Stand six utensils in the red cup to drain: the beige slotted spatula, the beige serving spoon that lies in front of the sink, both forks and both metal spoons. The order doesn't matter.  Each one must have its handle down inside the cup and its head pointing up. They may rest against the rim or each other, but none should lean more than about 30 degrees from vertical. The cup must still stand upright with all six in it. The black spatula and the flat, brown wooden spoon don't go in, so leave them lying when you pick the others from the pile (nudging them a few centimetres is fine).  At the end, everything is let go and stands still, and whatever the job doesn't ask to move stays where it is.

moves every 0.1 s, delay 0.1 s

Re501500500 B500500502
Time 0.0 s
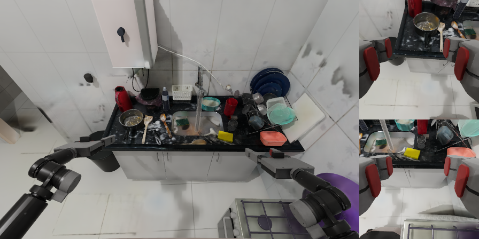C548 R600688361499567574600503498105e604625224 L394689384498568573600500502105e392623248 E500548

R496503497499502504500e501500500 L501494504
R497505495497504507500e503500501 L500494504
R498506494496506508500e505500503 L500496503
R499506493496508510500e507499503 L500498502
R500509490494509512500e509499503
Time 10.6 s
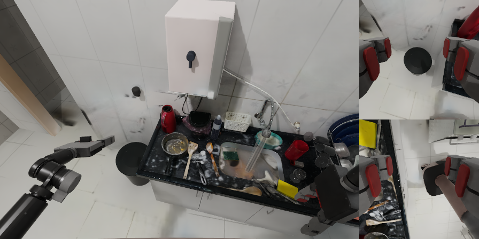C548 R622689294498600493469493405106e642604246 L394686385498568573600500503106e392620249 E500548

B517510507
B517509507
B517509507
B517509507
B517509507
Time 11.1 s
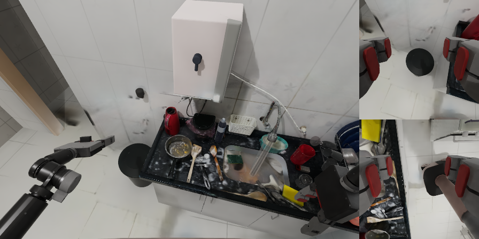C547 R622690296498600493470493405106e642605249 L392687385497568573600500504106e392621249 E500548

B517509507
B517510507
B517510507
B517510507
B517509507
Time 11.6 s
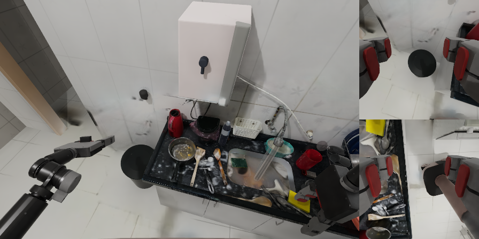C548 R625691298499600493472493404106e646605251 L394687383496568573600500505106e396622247 E500548

B517509507
B517509507
B517509507
B517509507
B517509507
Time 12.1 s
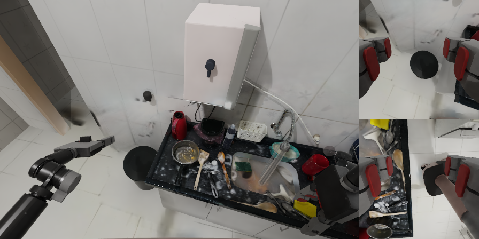C548 R621692293498600493470493405106e641606246 L392688384498568573600500503106e391623248 E500548

B517510507
B517510507
B517510508
B517509507
B517509507
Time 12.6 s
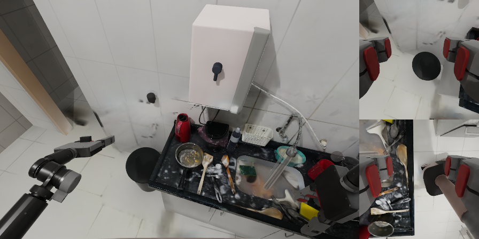C548 R623693296498600493470493405106e644608248 L393690384497568573600500504106e393624248 E500548

B517509507
B517509507
B517509507
B517509507
B517510507
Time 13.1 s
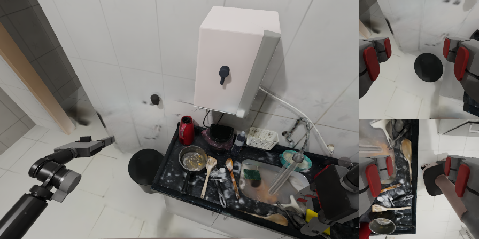C548 R623690293498600493470493405106e643604246 L394686383498568573600500503106e393621247 E500548

B517510507
B517510507
B517509507
B517509507
B517509507
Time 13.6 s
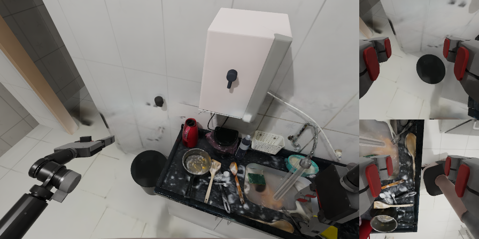C548 R625691295498600493471493405106e646606248 L396688383497568573600500504106e396622247 E500548

B517509507
B517509507
B517509507
B513507505
B509505503
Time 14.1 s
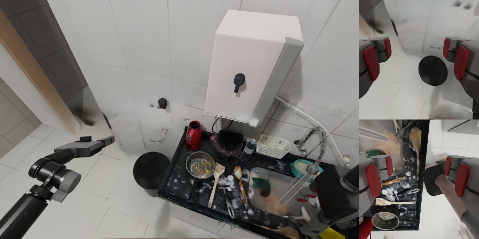C548 R624691297498600493470493405106e645606249 L394688385497568573600500504106e395622249 E500548

B505502502
hold
hold
hold
hold
E379516
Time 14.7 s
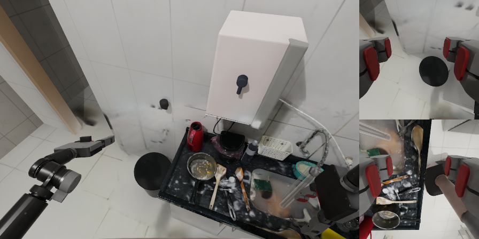C548 R624692292498600493470493405106e645607245 L395689382497568573600500503106e395623246 E498549

E379516
E427506
E483501
hold
hold
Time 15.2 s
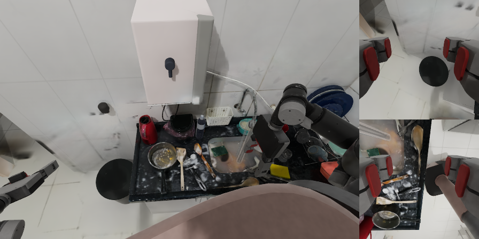C551 R589692338501600493512493401106e627607303 L343688326468568566590500544106e399623201 E476552

R500507500e500507501 L500507500e500507500
R500514500e500514501 L500514499e500514500
R500518500e500517500 L500517500e500517500
R500518500e500517500 L500518500e500517500
R500517500e500517500 L500517500e500518500
R500517500e500518501 L500517500e500518500
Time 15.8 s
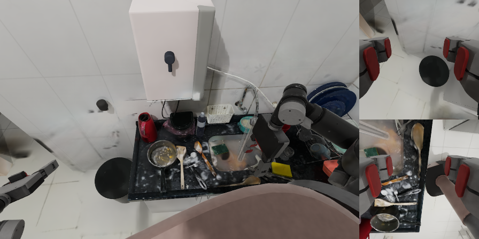C551 R587692343501600493512493401106e626606309 L342688332468568566590500544106e397622207 E476552

R500517500e500518500 L500517500e500517500
R500518500e499517500 L500518500e500517500
R500518500e500517500 L500518500e500517500
R500517500e500517501 L500517500e500518500
R500517501e499517501 L500517500e500518500
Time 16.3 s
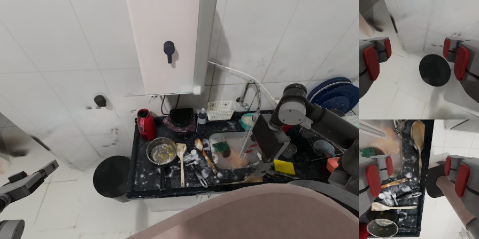C551 R587692339501600493511493401106e625607304 L341688328468568566590500544106e396623203 E476552

R500518500e499518500 L500517500e500517500
R500517500e500517500 L500517500e500517500
R500517500e500517501 L500518500e500517500
R500518500e500517501 L500518500e500518500
R500518500e500518500 L500517500e500518500
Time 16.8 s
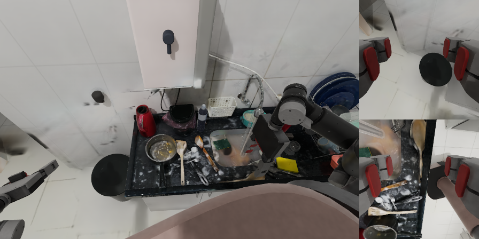C551 R587690339501600493511493401106e626605304 L342687328468568566590500544106e397621203 E476552

R500517500e499518500 L500517500e500517500
R500517500e499517500 L500517500e500517500
R500517500e500517501 L500517500e500517500
R500518500e500517501 L500517500e500518500
R500518501e499517501 L500518500e500518500
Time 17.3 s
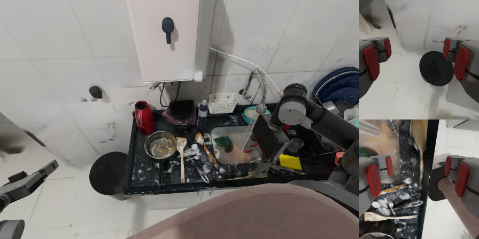C552 R587691333501600493511493401106e626606298 L342688324468568566590500543106e396622199 E476552

R500517500e499517501 L500518500e500517500
R500517500e499517500 L500517500e500517500
R500518500e499517500 L500517500e500517500
R500517500e500517501 L500518500e500518500
R500517500e500517501 L500518499e500518500
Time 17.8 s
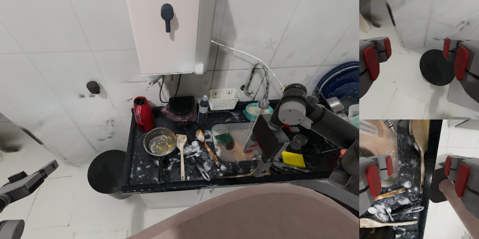C551 R587695342501600493512493401106e626609307 L342691330468568566590500544106e397626206 E476552

R500518501e499518500 L500518500e500518500
R501517500e499517500 L500517500e500517500
R500511500e500511500 L500511500e500511500
R500506500e500505501 L500505500e500506500
R500503500e500503501 L500503500e500504500
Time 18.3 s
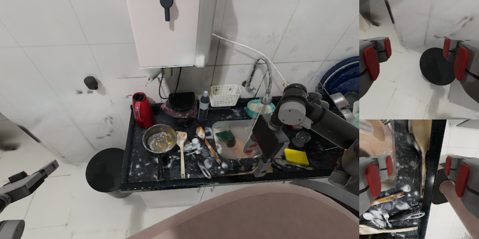C551 R593693336501600493510493401106e631607301 L347689329469568566591500542106e400623203 E476552

R500503500e500504502 L500503500e500505500
R500503500e500504502 L500503500e500506500
R500503500e500504501 L500503500e500504500
R500502500e499503501 L500503499e500503500
R500503500e500503501 L501503500e500504500
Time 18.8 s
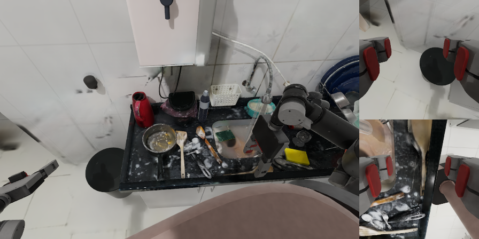C551 R593693336501600493510493401106e631607301 L347689329469568567591500542106e400623203 E476552

R499503500e500504502 L500503500e500505500
R500503500e500504502 L500503500e500506500
R500503501e500504501 L500503500e500504500
R500503500e500503501 L500502500e500503500
R500503500e500503501 L500503500e500504500
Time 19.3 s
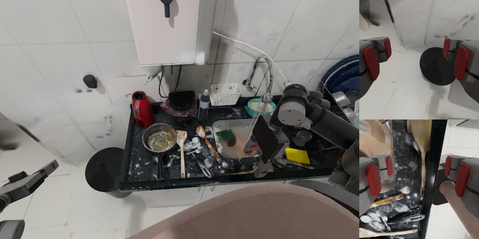C551 R586689338501600493511493401106e625604304 L341685328468568566590500544106e396620203 E476552

R500502500e500504502 L500503500e500505500
R500503500e500505502 L500503500e500506500
R500504500e500504501 L500503500e500504500
R500502500e500503501 L500503499e500503500
R500502500e500503502 L500503500e500504500
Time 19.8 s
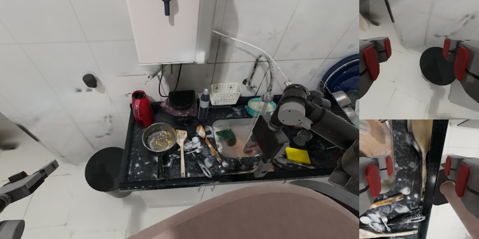C551 R586689339501600493512493401106e625604304 L341685328468568566590500544106e396620203 E476552

R500503500e500504502 L500503500e499505500
R500502500e501504502 Le499505500
Re500502501 Le500503500
Re500500501 Le500501500
Re500500500 Le500500500
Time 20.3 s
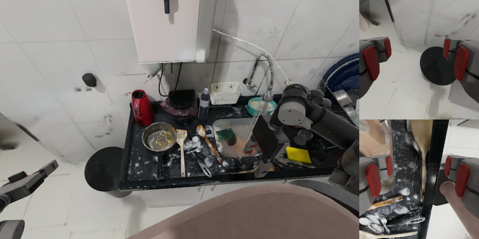C551 R586690336501600493511493401106e625604300 L340686325468568566590500544106e395620201 E476552

Re500501500 Le500500500
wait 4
R510502500501500500487
R520504500502500500487
R530507499503500500478
R537508499504500500481
R532507497503500500490
R523505497502500500489
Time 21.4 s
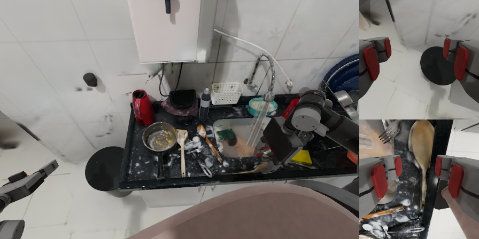C551 R599692336500600498512498401064e633603291 L341686326468568566590500544106e395620201 E476552

R512502498e500504488
R503501499e496505496
hold
hold
hold
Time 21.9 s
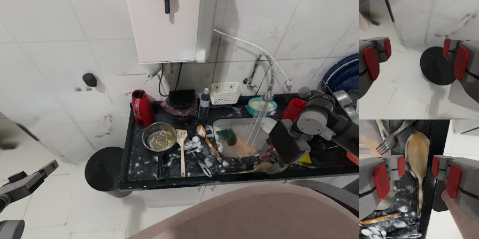C551 R604693335501600499512499401059e634603286 L341686325468568566590500544106e395620201 E476552

hold
hold
hold
hold
hold
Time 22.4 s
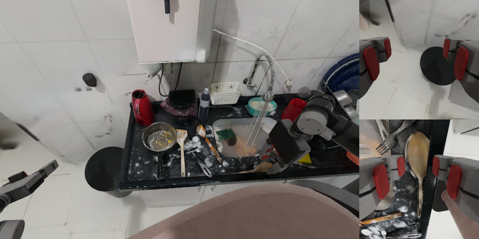C551 R604693335501600499512499401060e634603286 L341686325468568566590500544106e395620201 E476552

hold
hold
hold
hold
hold
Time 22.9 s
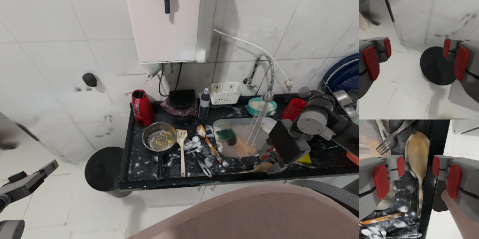C551 R604693335501600499512499401061e634603286 L341686325468568566590500544106e395620201 E476552

R503502501500499500481
R505505502500499500482
R506507503500499500480
R507508503500499500483
R505509502500499500492
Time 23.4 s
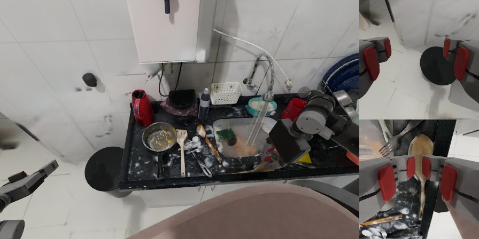C551 R605695337500600500514500401021e634603286 L341686325468568566590500544106e395620201 E476552

R503509501500499499491
R502509499e494507496
R501508499e493508495
R499506500
R500505500
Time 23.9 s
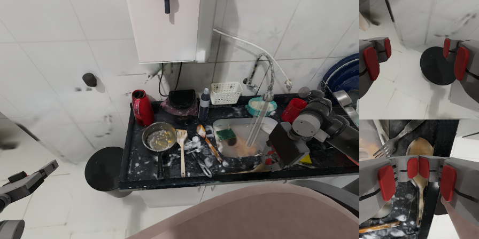C551 R607699337501600499515499401010e633605284 L341686325468568566590500544106e395620201 E476552

R500503500
hold
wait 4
R500502500
R500503500
hold
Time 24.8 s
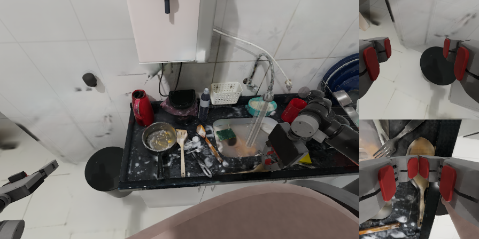C551 R607701337501600500515500401011e633605284 L341686325468568566590500544106e395620201 E476552

hold
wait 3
R500502500
hold
hold
hold
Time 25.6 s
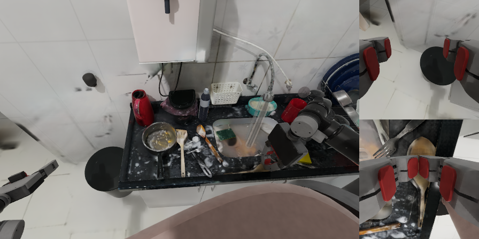C551 R607701337501600500515500401011e633605284 L341686325468568566590500544106e395620201 E476552

hold
R500502500
R500502500
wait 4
R500502499
R500503497
R500502498
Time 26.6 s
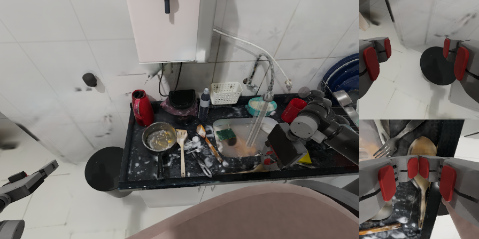C551 R607701338501600500515500401011e632605284 L340686325468568566590500544106e395620201 E476552

hold
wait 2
R499500501
R498500502
R497501504
R496501505
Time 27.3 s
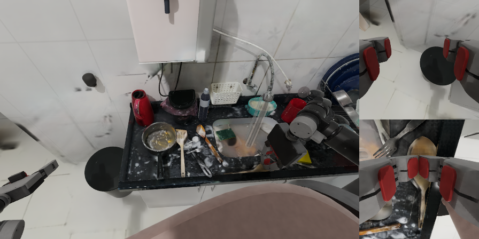C551 R607702338501600500515500401011e632605284 L341686326468568566590500544106e395620201 E476552

R496501505
R497501504
R500500500500500500500 B500500500
R500500500500500500500
R493505495
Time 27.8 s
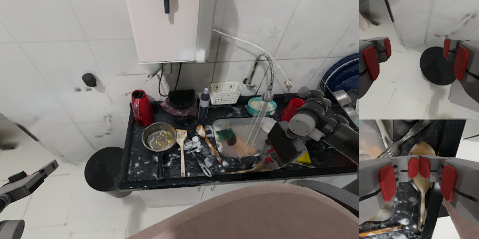C551 R607701339503600500515500401010e632605285 L341686325468568566590500544106e395620201 E476552

R500501495
R496503490
R501501493e503499494
hold
hold
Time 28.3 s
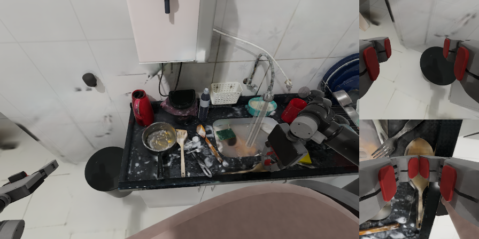C551 R607701337501600500515500401011e632606283 L341686325468568566590500544106e395620201 E476552

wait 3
R500501501
R500501501500501501500
R498501502
R497501504
R496501505
R495501505
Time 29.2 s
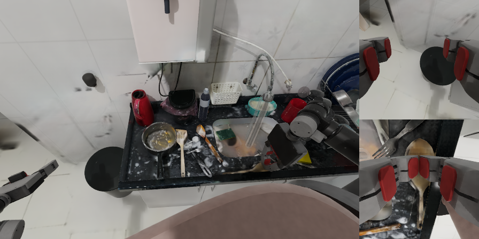C551 R607702338501600500515500401011e632606284 L341686326468568566590500544106e395620201 E476552

R495501505
R496500505e493505503
R498500503e493505501
R498501502
hold
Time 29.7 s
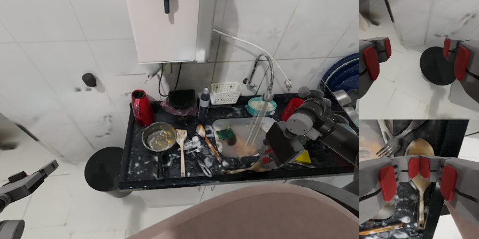C551 R605702340501600500515500401011e630607286 L341686325468568566590500544106e395620201 E476552

hold
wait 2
R497501501
R496501502
R494500504500501500500
R493500505500502500500
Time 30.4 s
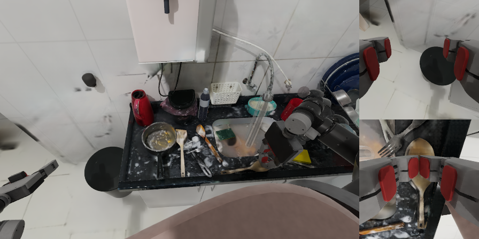C551 R604702340501600500514500401010e629607287 L341686325468568566590500544106e395620201 E476552

R491501506
R491501506500502500500
R500500500500500500500
R500500500500500500500
hold
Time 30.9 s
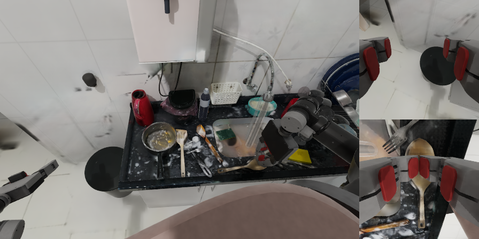C551 R602701342501600500513500401011e627608289 L341686325468568566590500544106e395620201 E476552

hold
hold
hold
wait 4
R499501501500500500540
R499501501500500500540
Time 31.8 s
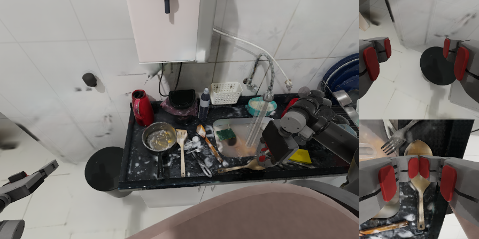C551 R602701343502600501512500401020e627608289 L341686326468568566590500544106e395620201 E476552

R497500503500500500527
R495501502500500500516
R494502503500500500511
R494503503499500500506
R500500500500500500500 B500500500
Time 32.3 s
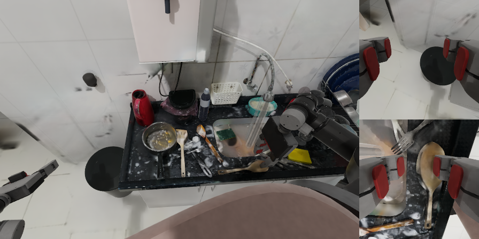C551 R602699346503600502512501401061e627607291 L341686326468568566590500544106e395620201 E476552

R500500500500500500500
R502501498
hold
hold
hold
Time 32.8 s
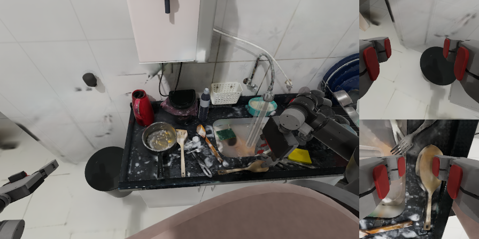C551 R603699345504600502512501401059e626607291 L341686326468568566590500544106e395620201 E476552

hold
hold
hold
hold
hold
